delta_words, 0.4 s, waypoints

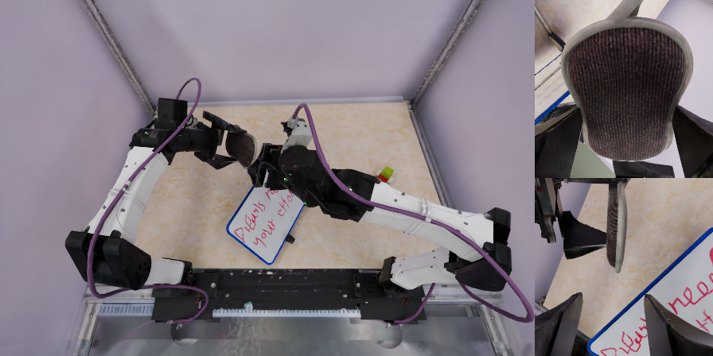R -36 549 339, -54 39 75, 81 50 31, 54. L -109 584 438, 64 63 45, 31 -74 59, 81. Camera 861, -4 87 49, 100 4 0

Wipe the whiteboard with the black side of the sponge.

R left 2 up 11 away 3 tipaway 1 tipleft 2 open 1 L right 3 up 9 near 2 tipaway 2 cw 1 tipright 1 close 41
